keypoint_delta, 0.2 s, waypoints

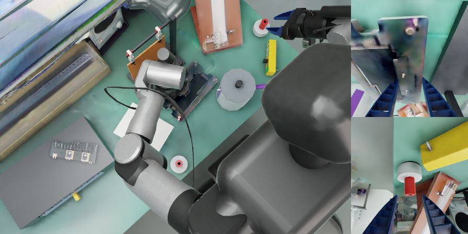R 353 1109 566, -52 76 39, -60 0 -80, 46. L 12 1159 353, 17 97 19, -75 0 66, 42. Camera 1202, 0 98 19, 100 0 0

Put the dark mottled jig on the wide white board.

R500500500497500496503500504 L501479502532498475468499530
